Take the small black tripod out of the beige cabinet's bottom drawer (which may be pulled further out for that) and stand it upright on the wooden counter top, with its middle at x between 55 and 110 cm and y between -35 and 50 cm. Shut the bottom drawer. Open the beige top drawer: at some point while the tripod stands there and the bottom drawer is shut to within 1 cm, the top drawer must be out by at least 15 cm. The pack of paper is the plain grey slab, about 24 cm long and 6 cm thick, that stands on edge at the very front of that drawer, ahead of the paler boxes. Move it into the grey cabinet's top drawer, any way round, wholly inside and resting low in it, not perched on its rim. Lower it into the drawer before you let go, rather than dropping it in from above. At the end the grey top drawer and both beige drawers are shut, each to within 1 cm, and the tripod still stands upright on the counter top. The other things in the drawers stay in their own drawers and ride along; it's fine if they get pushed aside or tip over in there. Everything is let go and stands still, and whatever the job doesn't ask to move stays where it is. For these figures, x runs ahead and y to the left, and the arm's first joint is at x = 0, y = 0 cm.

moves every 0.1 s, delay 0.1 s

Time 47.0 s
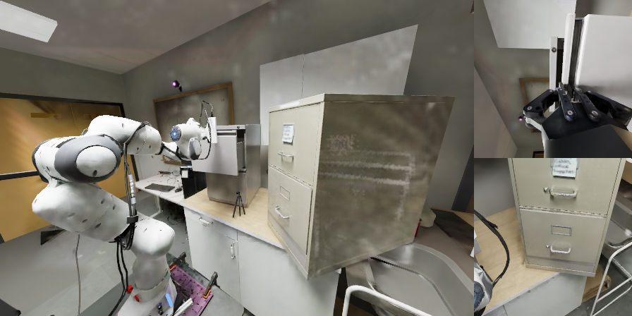C514 R467508489539505592499600496014e401514334

R480498453
R483498457
R483498459
R485498463
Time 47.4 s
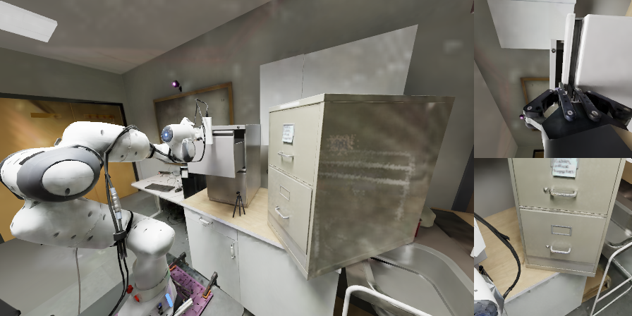C514 R463508479539505592499600496014e397519323

R487498467
R489498471
R491498475
R492498479
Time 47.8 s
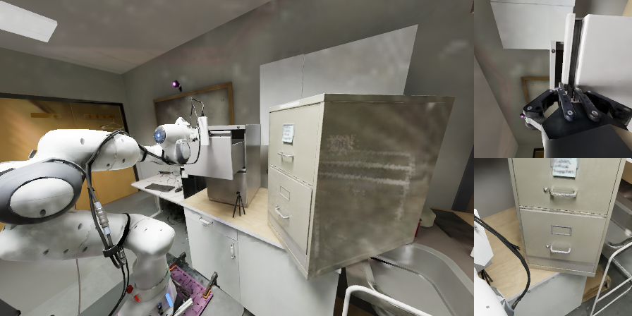C514 R459508471539505592499600496014e393525315

R494498482
R494498483
R495498484
R495498484
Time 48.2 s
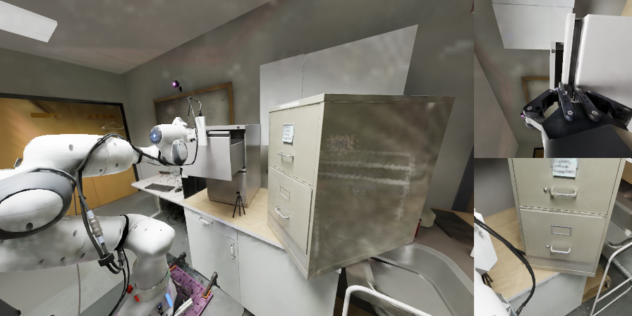C514 R458508467539504592499600496014e392528311

R496498487
R497498489
R498498492
R499498494
